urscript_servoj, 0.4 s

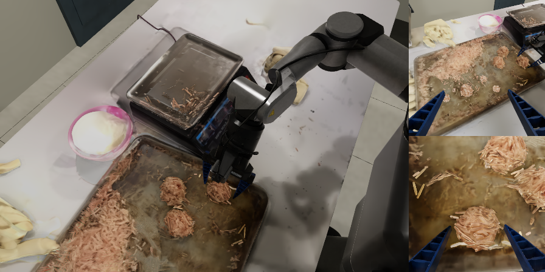R joints -89 -46 78 -96 81 -52 66, 375 60 16, 0 50 -87, 100 1 0, 86. L joints 44 59 90 -122 -56 -81 -68, 243 414 269, 75 -31 -58, -37 -93 1, 101. Camera 288 341 770, 24 -46 -86, -87 -48 2
servoj([-1.5538, -0.7993, 1.3681, -1.6692, 1.4117, -0.9150, 1.1562]) # right
rq_move(38) # right
servoj([0.7710, 1.0227, 1.5636, -2.1254, -0.9826, -1.4157, -1.1870]) # left
rq_move(0) # left

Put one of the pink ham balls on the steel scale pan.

servoj([-1.5476, -0.7895, 1.3673, -1.6479, 1.3927, -0.9220, 1.1353]) # right
rq_move(41) # right
